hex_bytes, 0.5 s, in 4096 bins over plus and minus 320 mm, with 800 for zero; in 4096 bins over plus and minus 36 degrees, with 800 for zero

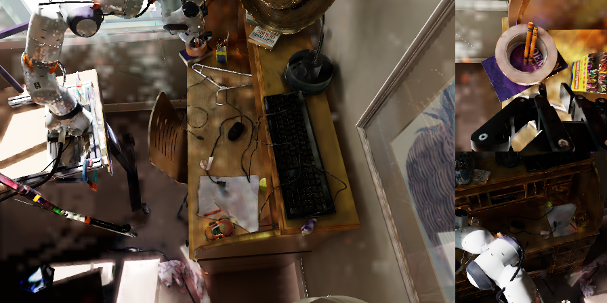R -152 1159 1217, -1 90 43, 100 -1 5, 22. Camera 1320, -1 90 44, 100 1 0

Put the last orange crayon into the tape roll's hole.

4C97F167E8F86A2447BC6
